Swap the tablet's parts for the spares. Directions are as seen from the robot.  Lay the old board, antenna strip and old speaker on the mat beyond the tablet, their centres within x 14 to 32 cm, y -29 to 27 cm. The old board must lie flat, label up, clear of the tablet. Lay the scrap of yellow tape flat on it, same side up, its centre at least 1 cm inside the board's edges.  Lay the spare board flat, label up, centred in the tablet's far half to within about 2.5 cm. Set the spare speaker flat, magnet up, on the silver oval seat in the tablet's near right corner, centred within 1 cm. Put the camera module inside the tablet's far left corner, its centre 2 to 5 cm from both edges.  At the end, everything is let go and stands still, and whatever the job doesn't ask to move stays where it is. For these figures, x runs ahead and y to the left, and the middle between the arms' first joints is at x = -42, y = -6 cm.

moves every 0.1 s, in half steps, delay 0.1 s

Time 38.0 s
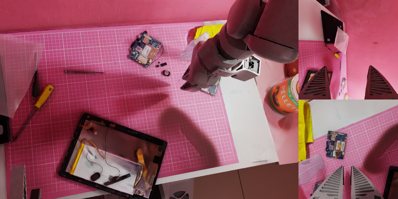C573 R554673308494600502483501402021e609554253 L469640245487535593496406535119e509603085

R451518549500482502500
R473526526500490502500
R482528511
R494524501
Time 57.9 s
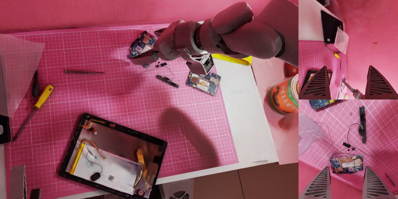C573 R529681335463588530438500422102e611577252 L469640245487535593496406535119e509603085

R500504500
hold
R500500500500500500473
R500500500500500500473
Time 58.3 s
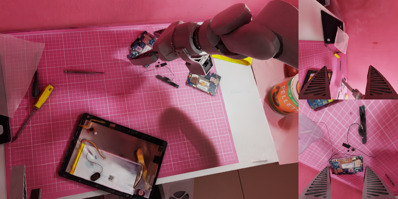C573 R529682335463588530438500422102e611578252 L469640245487535593496406535119e509603085

R500500500500500500488
R500500500500500500488
R500500500500500500488
R500494500
R500490500
R505482497
R509474493
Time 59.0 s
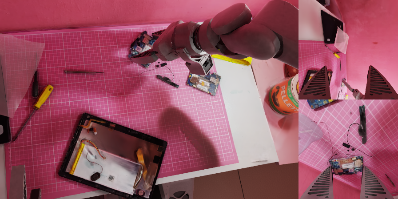C573 R529682335463588530438500422088e611578252 L469640245487535593496406535119e509603085

R511474494
R511478494
R507486495
R502490498
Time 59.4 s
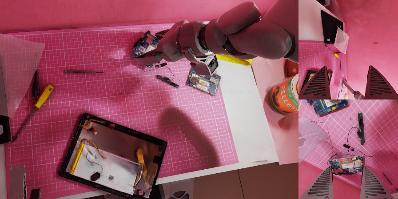C573 R531678334463588529438500421088e614575252 L469640245487535593496406535119e509603085

R498494500
R498494500
R498494500
R498494500
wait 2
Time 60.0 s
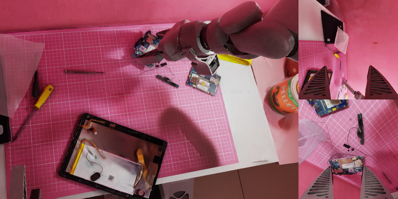C573 R531677334463588530438500422088e615575252 L469640245487535593496406535119e509603085

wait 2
R498492489500506500490
R495484481502512500490
R493474458500524500490
R490470438500536500490
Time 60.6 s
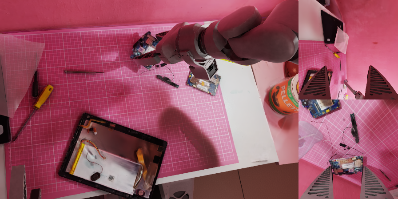C573 R530675331465588533432500426088e617574251 L469640245487535593496406535119e509603085

R484480422500542500490
R491498444500530500490
R487504431500538500490
R480502414500554500490
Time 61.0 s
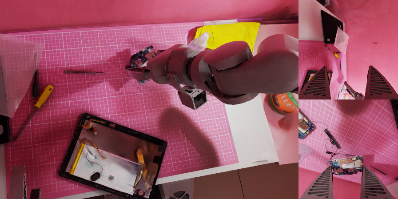C573 R528671318475588541416501446088e621576250 L469640245487535593496406535119e509603085

R470506388498560502490
R468510385498560502490
R467510383498560502490
R463516380498560502490
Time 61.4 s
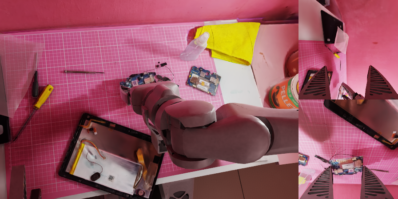C573 R526670302492588548402502480088e617582250 L469640245487535593496406535119e509603085

R463504393504562501490e333404517
R461498402508562501490e322426497
R463504407508560499490e326460473
R465512429508544501490e368492466
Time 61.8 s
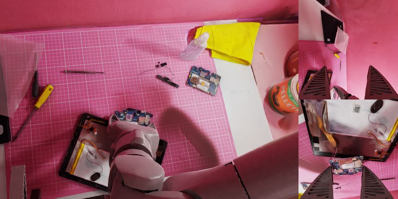C573 R522675277514589543404502527088e589572252 L469640245487535593496406535119e509603085

R471516453506528501490
R487520478504514501490
R496524487500506500490
R501520496e481488493
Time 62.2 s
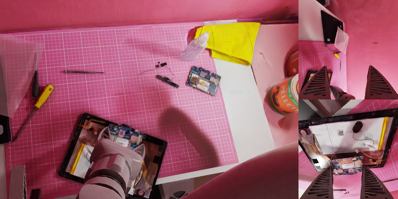C573 R518677268521588543410501543088e572572247 L469640245487535593496406535119e509603085

R500514502e481476493
R494498511504500501514
R496498510504500501511
R499500506502500500509
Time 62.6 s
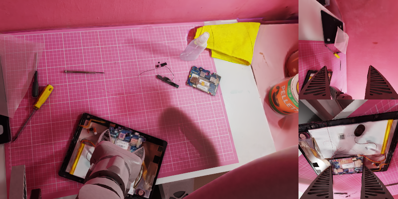C573 R518680267522588542410502544093e570570246 L469640245487535593496406535119e509603085

R499500506
R499500506
R501500504
hold
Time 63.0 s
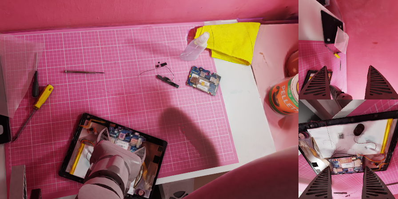C573 R518680267522588542410501544097e570570246 L469640245487535593496406535119e509603085

hold
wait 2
R500492500
R500482500
R495472493498504502460
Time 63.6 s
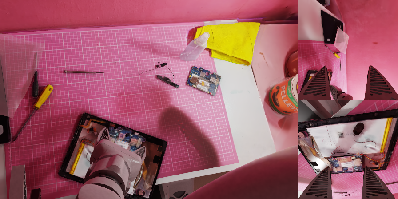C573 R518679268522588543410501544097e570569246 L469640245487535593496406535119e509603085

R492464487493510503460e490454496
R482470473487520508460e490462496
R460474471483526515469
R453490454474536520477
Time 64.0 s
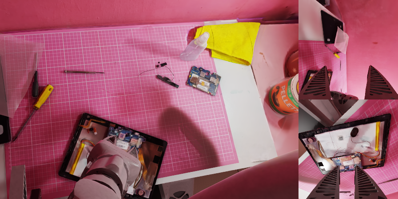C573 R516673263522591534415501552036e569564246 L469640245487535593496406535119e509603085

R455500440470546523495e506524503
R458506434469548525500e512528504
R453502443475546528500
R465504454480538523500
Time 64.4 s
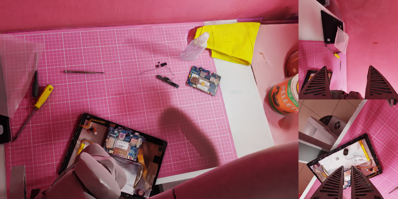C573 R506672251512599511434500575020e570568247 L469640245487535593496406535119e509603085

R478510460483530517500
R488518472490518511500
R497524483495508505500e508516501
R498522488e502498500
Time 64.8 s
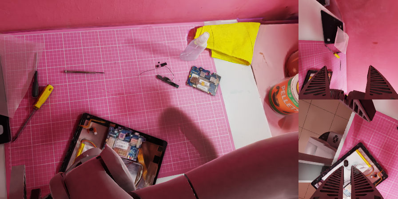C573 R501674244502600501448500586020e573577247 L469640245487535593496406535119e509603085

R496516501
R494508501
R494504497
R494502497
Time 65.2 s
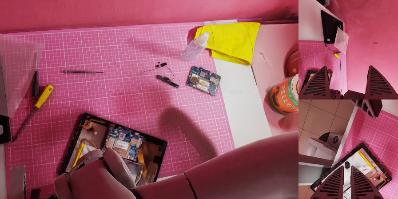C573 R501677244502600501449500586020e574577247 L469640245487535593496406535119e509603085

R496502497
R496502497
R497502495
hold
hold
